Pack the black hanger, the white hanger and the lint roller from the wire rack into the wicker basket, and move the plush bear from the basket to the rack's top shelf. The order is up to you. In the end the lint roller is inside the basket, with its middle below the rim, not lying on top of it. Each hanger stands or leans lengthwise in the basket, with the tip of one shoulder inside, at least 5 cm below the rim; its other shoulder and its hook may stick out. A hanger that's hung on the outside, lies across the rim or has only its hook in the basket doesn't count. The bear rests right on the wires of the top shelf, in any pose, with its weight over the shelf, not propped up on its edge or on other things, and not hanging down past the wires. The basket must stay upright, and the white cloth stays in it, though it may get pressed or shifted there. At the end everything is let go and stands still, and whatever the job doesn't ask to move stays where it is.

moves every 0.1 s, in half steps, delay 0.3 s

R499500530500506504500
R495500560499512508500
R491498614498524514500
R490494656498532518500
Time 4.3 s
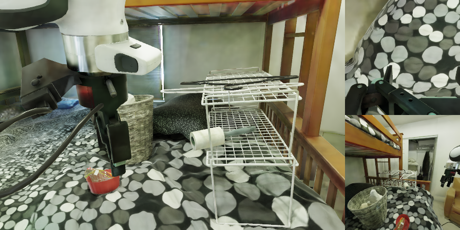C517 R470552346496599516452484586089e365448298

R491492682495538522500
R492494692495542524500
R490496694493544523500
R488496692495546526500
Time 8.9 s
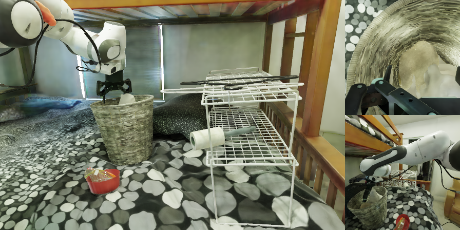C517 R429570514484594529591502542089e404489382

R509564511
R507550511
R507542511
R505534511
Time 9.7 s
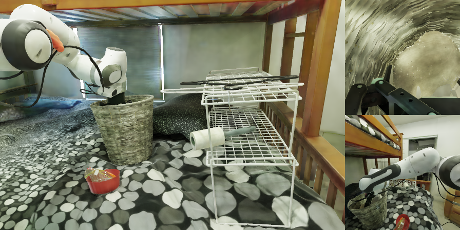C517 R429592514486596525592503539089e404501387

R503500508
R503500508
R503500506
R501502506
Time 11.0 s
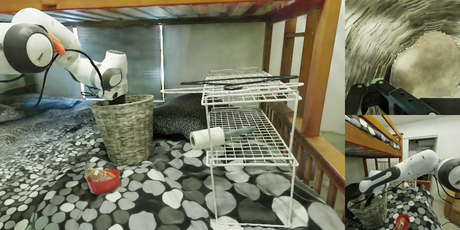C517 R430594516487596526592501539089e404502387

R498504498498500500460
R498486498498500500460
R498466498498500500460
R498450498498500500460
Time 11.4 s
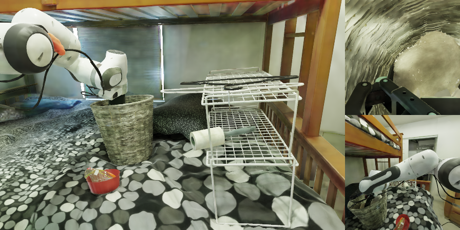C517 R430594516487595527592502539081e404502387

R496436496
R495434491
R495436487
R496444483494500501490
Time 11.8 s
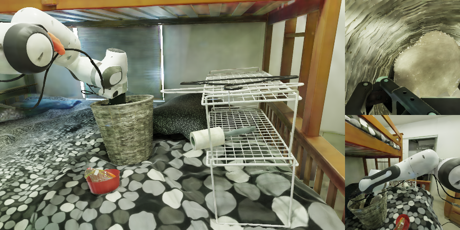C517 R430592517487595528592501539080e404502387

R496454481494500501490
R496466481494502501490
R496476481494502501490
R498482482492502501490
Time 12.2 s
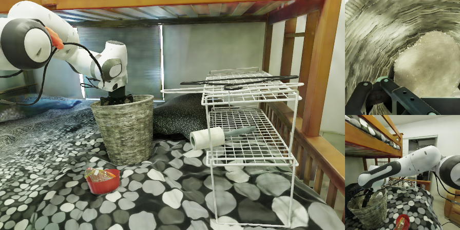C517 R430584518487595529592501540080e404500387

R498486480492502501490
R498486482492502501490
R498486482494502501490
R500486484494502499490
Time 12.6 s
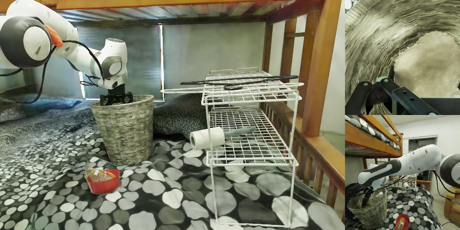C517 R430583518487595529592501540080e404499386

R501488488
R501492490
R501498492
R501504494
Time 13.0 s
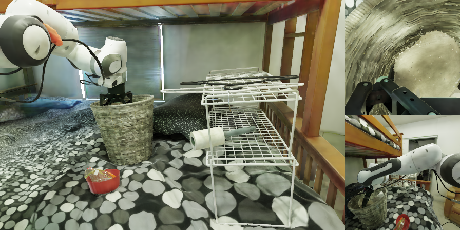C517 R430581517486595527592502540080e404499386

R500506496
R500506496
R500506496
R502504496
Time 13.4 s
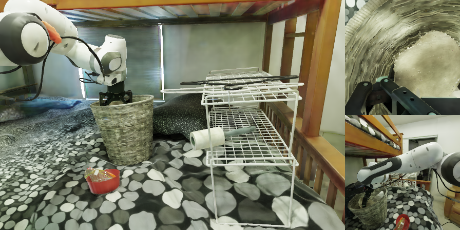C517 R430580516486596526592502539080e403498386

hold
hold
hold
R504500502
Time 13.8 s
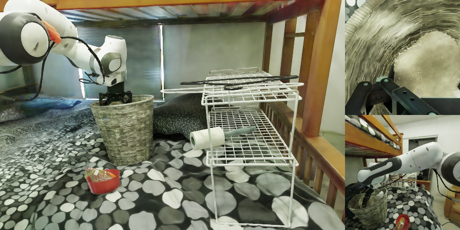C517 R429581516486596526592503539080e403498386

R504500502
R504500504
R502500504
hold
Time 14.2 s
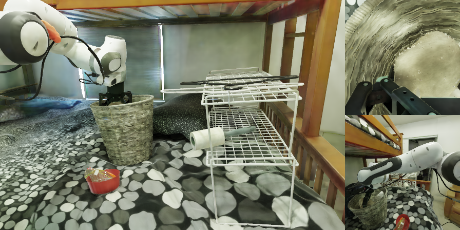C517 R429581515486596525592503539080e403497386

hold
hold
hold
hold
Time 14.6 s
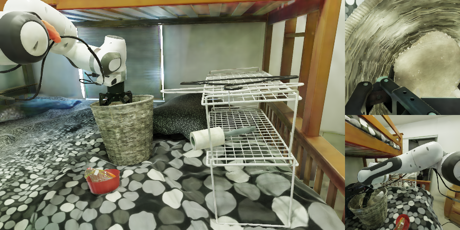C517 R430581516487596526592502539080e403497386

R496472500
R492444497504500498490
R481398488509496495490
R469362476513492491490
R456342465518486484490
R447338456520480480490
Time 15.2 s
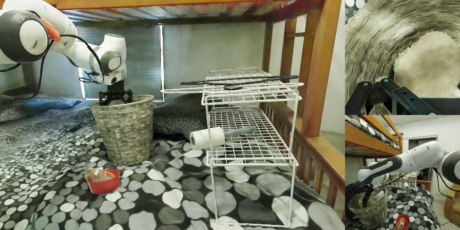C517 R430579516487596526592501539080e403496386

R447354454519472476490
R453376456515468472490
R470400466514464467490
R484416478512460465490
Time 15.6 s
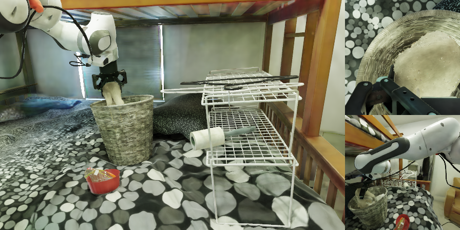C517 R426555515494593536589489543080e399480377

R504432486508458463490
R519440492506456462490
R541448491502458462490
R556454488500458462490
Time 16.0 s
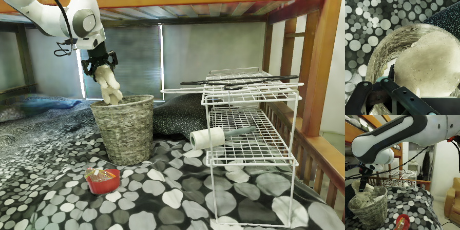C517 R422538511502591542578472556080e394468368

R585460476497460459490
R607462466495460457490
R632462453493462459490
R647462444491462459490
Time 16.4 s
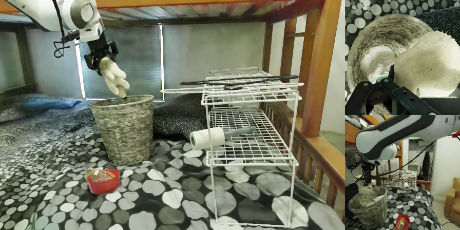C517 R427531509510589545562459567080e393465364

R654458441490464461490
R655456443490466463490
R655452451490468463490
R654450459490470465490
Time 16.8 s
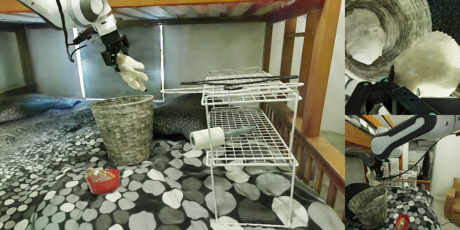C517 R449525502523587544537450579080e397462360

R654450471492470463490
R659448482492470463490
R665450497494470461490
R674454510497472459490
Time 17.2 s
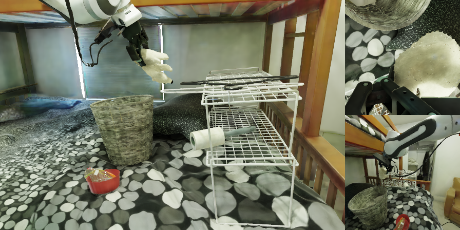C517 R474518492533584543517450585080e401461357

R682466527499470458490
R687480538501470456490
R690492548501470456490
R689498554503470456490
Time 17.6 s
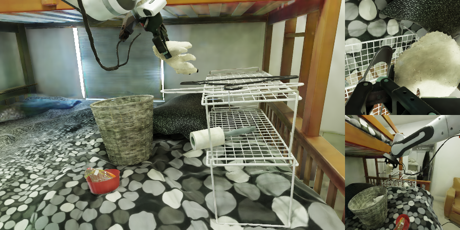C517 R498511485543578545497451587080e407462356

R674506558507470459490
R660510559508470463490
R635518554510474469490
R613522547511478475490
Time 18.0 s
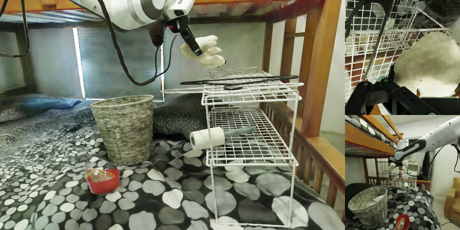C517 R524509485553568550476455586080e417471360

R586526542510482481490
R566530536510486485490
R547528532509490489490
R533528526509492491490
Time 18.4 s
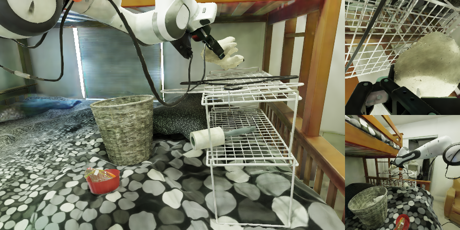C517 R542513489557560557461459582080e429485365

R524524523507492495490
R518520518506494497490
R517512514506494499490
R515510512506496499490
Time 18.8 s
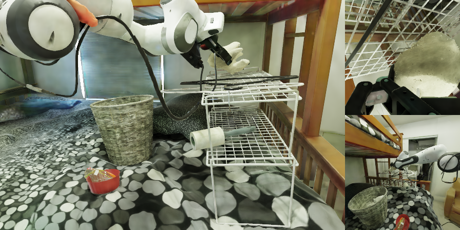C517 R548519491558556559456460580080e433494367

R513508510504496500490
R513508510
R513506510
R511506509
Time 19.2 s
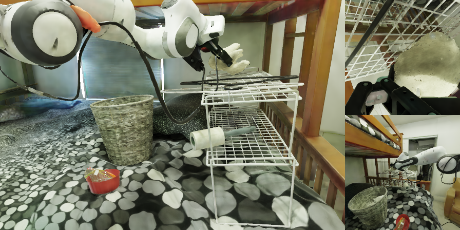C517 R549520492558554560455460580080e434496368

R511506507
R509502505
R508500503
R506500501
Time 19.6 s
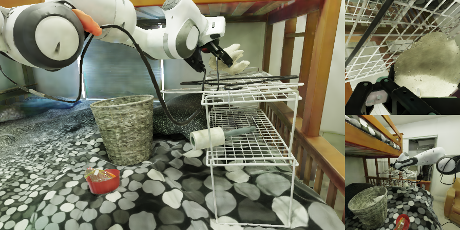C517 R549520492558554561454459579080e434497368

R504498498
R502496498
R500494498
R496492500
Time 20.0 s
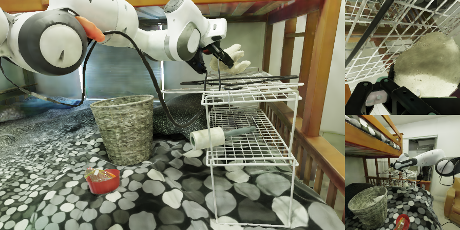C517 R550521493557553562453458578080e435500368

R496492504
R496492504
R496490504
R496492504
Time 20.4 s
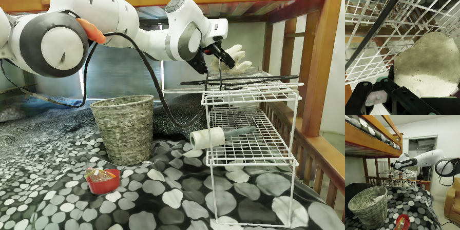C517 R551522492557554562454459579080e435501368

R496492502
R498492502
R498492502
R498494502
R498494500
R500494500
R500496498
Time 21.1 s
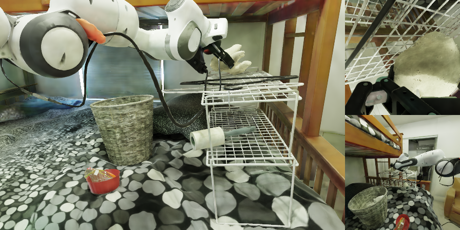C517 R550522493557554562454459578080e435501369

R500496498
R500496498
hold
hold
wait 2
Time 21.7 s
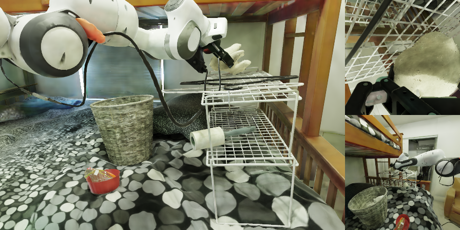C517 R550521493557554562454459578080e435501369

hold
R500502496500500498514
R498502496500500498509
R498502496500500500509
R496502496
